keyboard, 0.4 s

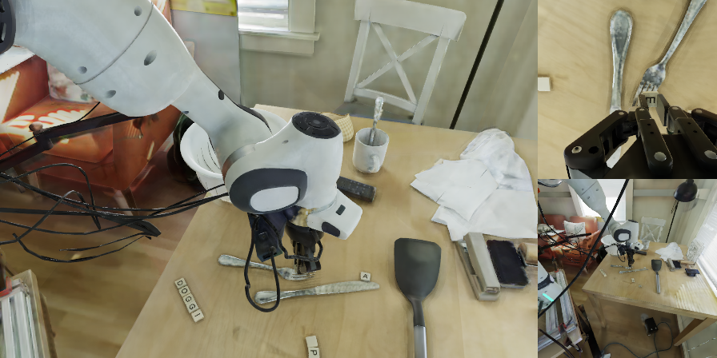R 46 640 418, -3 100 -1, -22 0 98, 17. Camera 680, -2 69 72, 100 3 0

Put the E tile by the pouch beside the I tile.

> a86 s58 e36 x17
